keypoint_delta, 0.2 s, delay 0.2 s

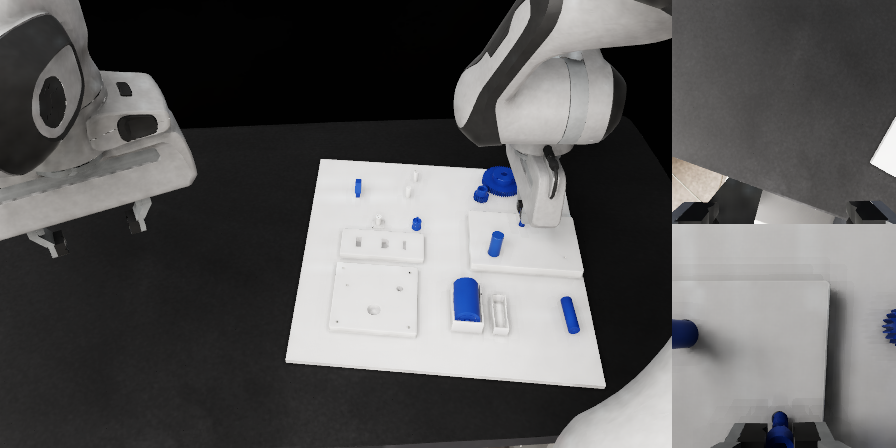R 267 664 683, 0 99 -17, 4 17 99, 11. L -225 454 438, 1 100 0, 91 -1 41, 58. Camera 710, 0 71 70, 100 0 0

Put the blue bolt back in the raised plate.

R501505508499501509498497487 L500500500496500498504500502
